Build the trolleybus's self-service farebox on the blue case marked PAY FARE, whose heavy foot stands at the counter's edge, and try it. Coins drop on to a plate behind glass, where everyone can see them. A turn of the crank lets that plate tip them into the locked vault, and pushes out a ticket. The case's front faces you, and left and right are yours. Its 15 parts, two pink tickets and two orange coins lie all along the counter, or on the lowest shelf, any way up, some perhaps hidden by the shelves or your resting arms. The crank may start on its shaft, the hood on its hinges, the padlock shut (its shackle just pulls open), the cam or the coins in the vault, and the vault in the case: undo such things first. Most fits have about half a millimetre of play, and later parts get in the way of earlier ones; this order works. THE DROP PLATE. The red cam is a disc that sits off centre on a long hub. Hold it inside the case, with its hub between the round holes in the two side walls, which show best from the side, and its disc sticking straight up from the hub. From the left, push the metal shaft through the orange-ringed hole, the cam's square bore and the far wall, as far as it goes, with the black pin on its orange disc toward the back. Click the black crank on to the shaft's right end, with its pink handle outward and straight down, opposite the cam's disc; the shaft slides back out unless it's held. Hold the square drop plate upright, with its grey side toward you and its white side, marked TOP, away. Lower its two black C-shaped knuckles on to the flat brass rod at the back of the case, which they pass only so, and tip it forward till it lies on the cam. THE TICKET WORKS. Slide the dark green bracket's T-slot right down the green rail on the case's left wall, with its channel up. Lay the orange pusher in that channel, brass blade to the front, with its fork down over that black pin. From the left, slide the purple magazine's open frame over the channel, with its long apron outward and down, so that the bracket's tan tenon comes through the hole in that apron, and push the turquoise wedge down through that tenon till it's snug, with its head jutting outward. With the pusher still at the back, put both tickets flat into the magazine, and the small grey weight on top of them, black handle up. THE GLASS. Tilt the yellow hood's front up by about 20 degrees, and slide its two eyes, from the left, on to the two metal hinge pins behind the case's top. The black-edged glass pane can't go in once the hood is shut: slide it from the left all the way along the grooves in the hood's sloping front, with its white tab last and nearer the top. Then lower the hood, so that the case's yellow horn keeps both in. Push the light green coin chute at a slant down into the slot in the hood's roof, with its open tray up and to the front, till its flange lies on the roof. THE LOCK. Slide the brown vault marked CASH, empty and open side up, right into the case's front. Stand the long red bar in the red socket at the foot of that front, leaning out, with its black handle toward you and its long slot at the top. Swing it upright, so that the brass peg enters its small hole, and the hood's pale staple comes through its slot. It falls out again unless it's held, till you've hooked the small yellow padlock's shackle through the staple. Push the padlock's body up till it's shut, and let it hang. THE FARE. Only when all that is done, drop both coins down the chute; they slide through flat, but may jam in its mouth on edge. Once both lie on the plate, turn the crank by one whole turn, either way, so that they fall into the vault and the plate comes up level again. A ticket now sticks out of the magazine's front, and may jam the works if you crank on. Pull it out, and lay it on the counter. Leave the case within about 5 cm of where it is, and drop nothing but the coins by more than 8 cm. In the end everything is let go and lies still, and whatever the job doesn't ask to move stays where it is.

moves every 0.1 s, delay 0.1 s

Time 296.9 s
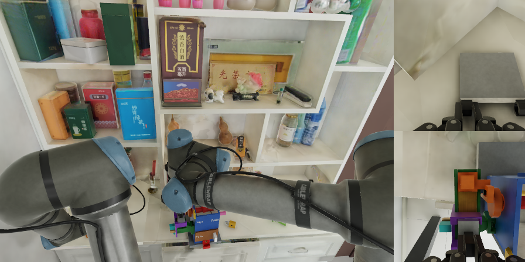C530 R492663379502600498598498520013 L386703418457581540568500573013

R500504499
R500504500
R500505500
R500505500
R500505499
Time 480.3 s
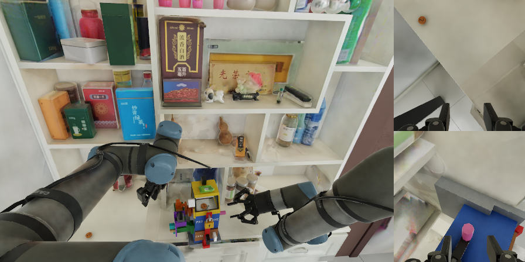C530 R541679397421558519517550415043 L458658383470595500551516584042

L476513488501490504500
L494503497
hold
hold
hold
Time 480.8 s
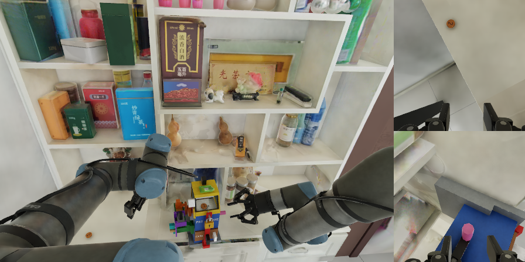C530 R541679397421558519517550415043 L449663378465594497538517591042

L490507505501495501500
L463524516504483502500
L426547526508467504500
L397565524511455506500
L387572513511452508500
L398566499509457508500
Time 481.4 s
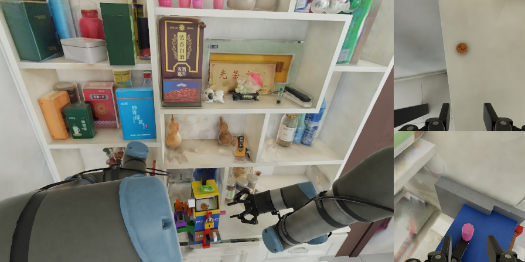C530 R541679397421558519517550415043 L422680386462592491497508600042

L429547493506470505500
L467523494503486502500
L492506498501497500500
hold
hold
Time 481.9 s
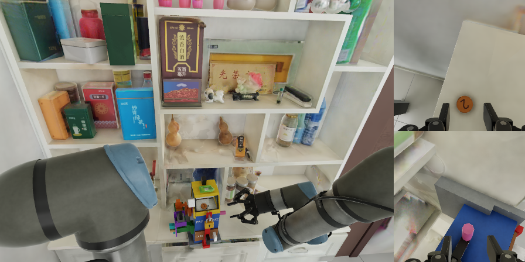C530 R541679397421558519517550415043 L399695384461591484464500593042

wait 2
L499504499
L498507499
L497509498
L497509498
L497508498
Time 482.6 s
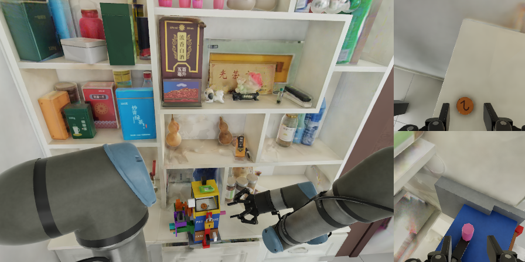C530 R541679397421558519517550415043 L398697383461591485464500593042

L497508499
L497507499
L498506499
L499505499
L499504499
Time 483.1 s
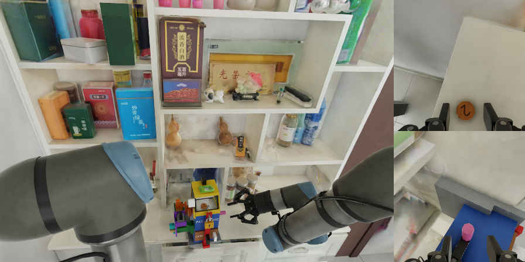C530 R541679397421558519517550415043 L397700383461591485464500593042

L498505499
L498504499
L499505499
L499504499
L499504499
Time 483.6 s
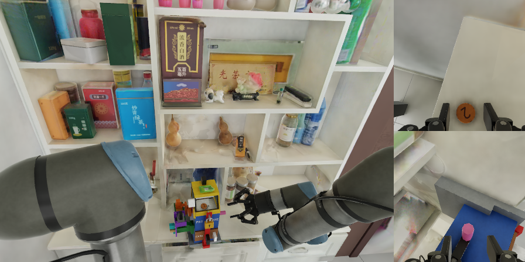C530 R541679397421558519517550415043 L396701383461591485464500593042

L499503499
L499504499
L499504499
L499504499
L499503499
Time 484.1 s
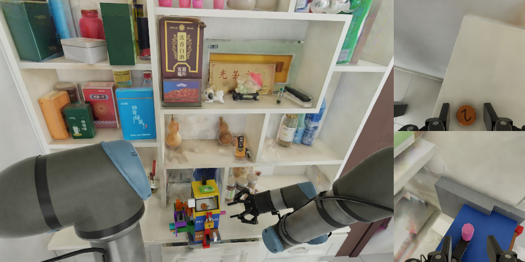C530 R541679397421558519517550415043 L396702382461591485464500593042

L499503499
L499504499
L499504499
L499503499
L499502500
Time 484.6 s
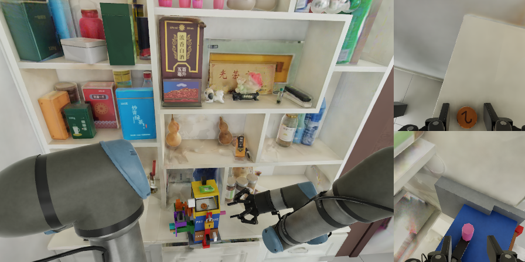C530 R541679397421558519517550415043 L395703382461591485464500593042

hold
hold
hold
L500500500500500500460
L500500500500500500460
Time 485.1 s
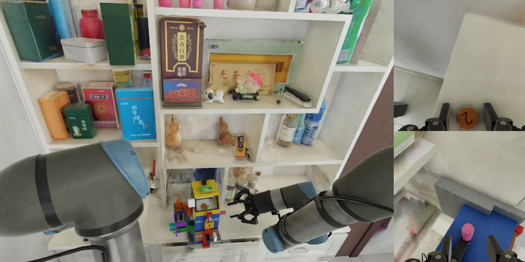C530 R541679397421558519517550415043 L395704382461591484464500593041

L500500500500500500460
L500500500500500500475
L500500500500500500477
L500500500500500500477
L500500500500500500477
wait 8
L502495501500501500490
L510481504500505498490
L523459507500511495490
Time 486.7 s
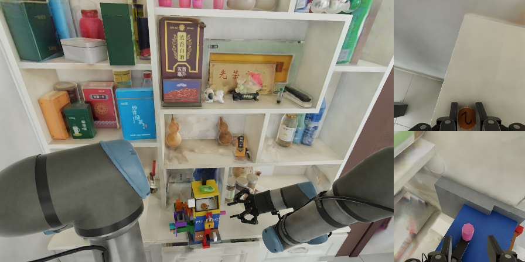C530 R541679397421558519517550415043 L396703382461591485465501594023

L536438507500517492490
L546424503501522490490
L555416495501525489490
L561412486502526489490
L564414477502526490490
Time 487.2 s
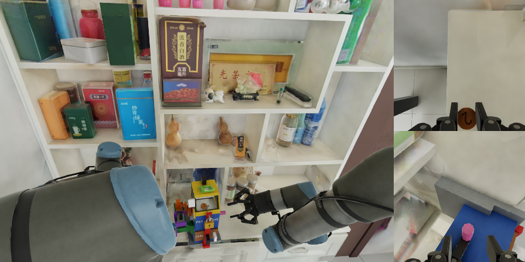C530 R541679397421558519517550415043 L414673383471596496495503600023

L561422471503525491490
L555434468503522493490
L544450471502517494490
L528469479501511496490
L513486490500505498490
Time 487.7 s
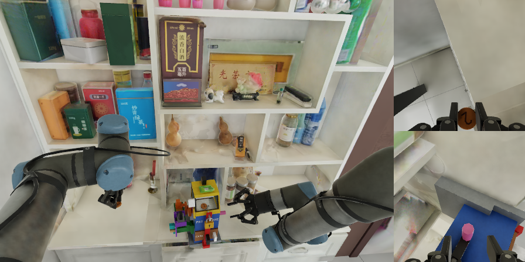C530 R541679397421558519517550415043 L439643371484598507528498596023

L503496497
hold
hold
hold
L508498505499504500490
L531491517497515498490
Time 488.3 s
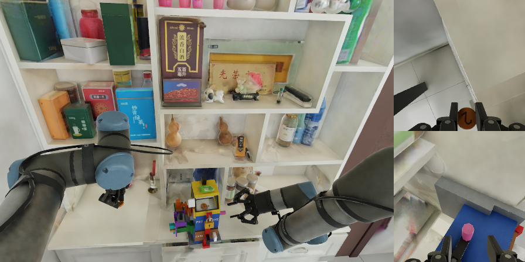C530 R541679397421558519517550415043 L441641370485599507531498595023

L564483532494531495490
L598478540491544493490
L622479538489552492490
L635482526489554493490
L632486511489550493490
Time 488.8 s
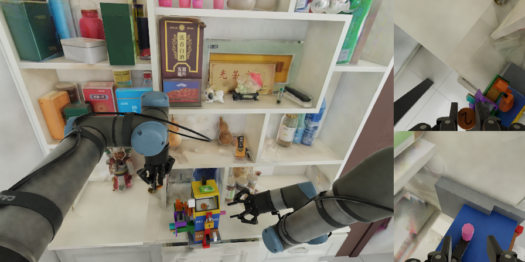C530 R541679397421558519517550415043 L478633385496600501578502563023

L613491499491541495490
L575495494494527496490
L535499496497513498490
L508500498499503499490
hold
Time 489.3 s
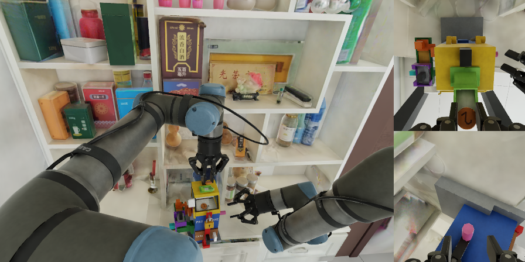C530 R541679397421558519517550415043 L515630386501600491598500519023

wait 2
L500501500
L500503500
L501504499
L501504499
L501504499
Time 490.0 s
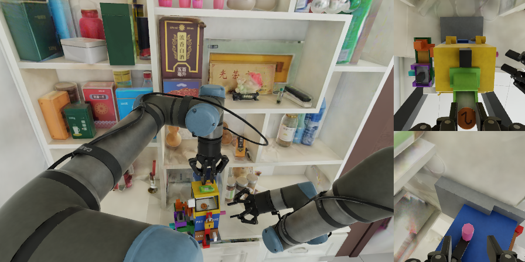C530 R541679397421558519517550415043 L515631386502600491598500520023

L500503500
L500503500
L500502500
L500503499
L500503499
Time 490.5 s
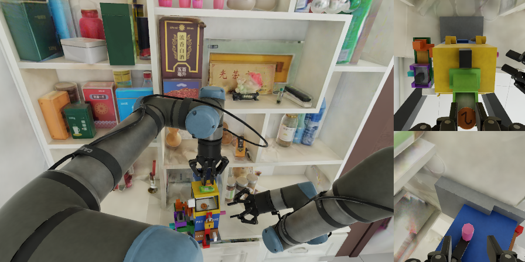C530 R541679397421558519517550415043 L515632386502600491598500520023

L501503500
L501502500
L501503500500501500490
L500504499
L500504500
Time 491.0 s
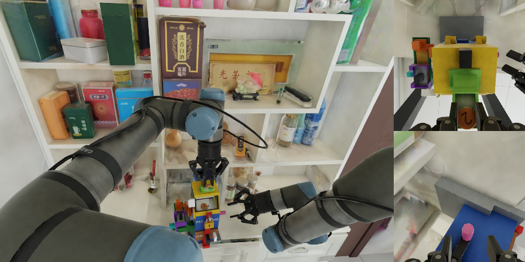C530 R541679397421558519517550415043 L515633386502600491598500519023

L500503500
hold
hold
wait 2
L500501500500500500519
L500501500500500500519
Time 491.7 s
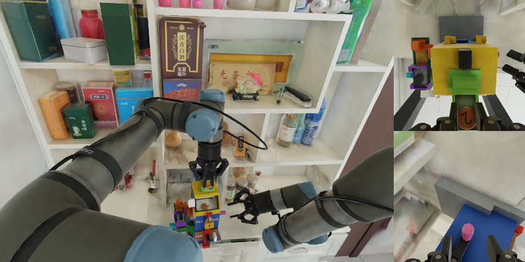C530 R541679397421558519517550415043 L515634386502600491598500519023

L500501500500500500519
L500500500500500500511
hold
hold
hold
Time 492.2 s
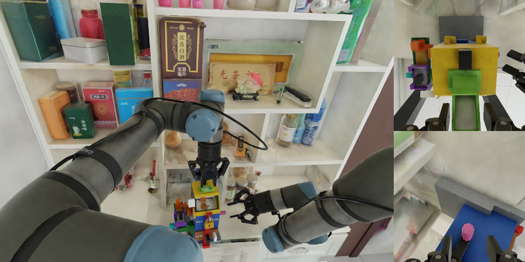C530 R541679397421558519517550415043 L515634386502600491598500519042

hold
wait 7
L500496495503502500500
L500485483509505498500
L499473467518509496500
L497465455524511494500
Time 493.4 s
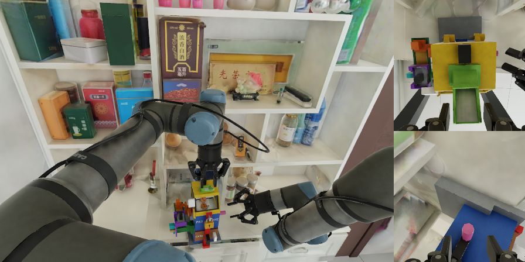C530 R541679397421558519517550415043 L515632383502600498599498515042

L496467451526512494500
L495474455523510495500
L496484469516507497500
L498493485508503498500
L500497496
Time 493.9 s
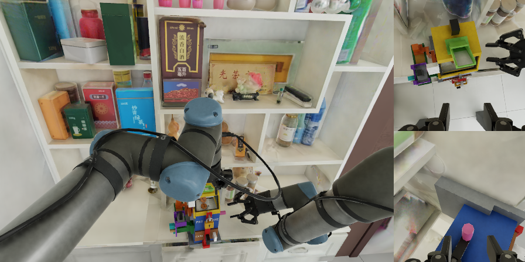C530 R541679397421558519517550415043 L514620365511595529599489498042

hold
hold
hold
L494514504499498501500
L480551510496494503500
L461595513493488506500
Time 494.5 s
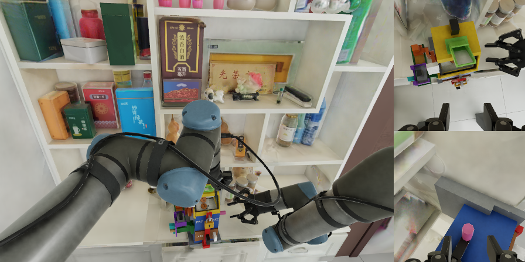C530 R541679397421558519517550415043 L513623365511595530599489499042

L448620505491485507500
L447614494491485506500
L461580489494489504500
L481537493497494502500
L495509498
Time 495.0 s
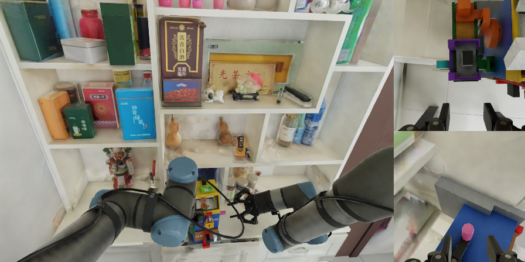C530 R541679397421558519517550415043 L494666364498598519598498519042

hold
hold
hold
R497502501500500500490
R494504502500500500490
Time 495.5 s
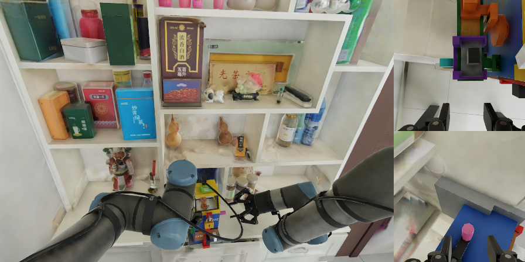C530 R541679397421558519517550415043 L493667364498598519598499520042

R493505502500500500490
R493505502
R494504502
R494504502
R495504501
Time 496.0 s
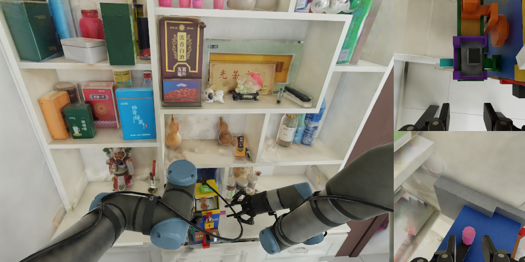C530 R538681398421558518517550415033 L493667364498598519598499520042

R496504501
R497503501
R497502501
R497502501
R497503501
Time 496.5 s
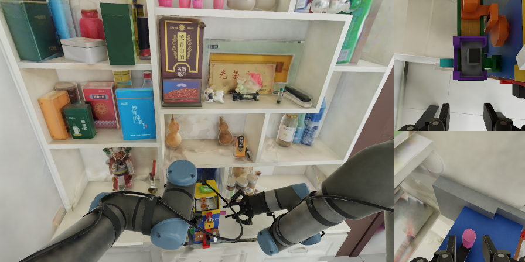C530 R536682398421558518517550415033 L493667364498598519598499520042

R497503501
R497502501
R497502501
R497502501
R497502501
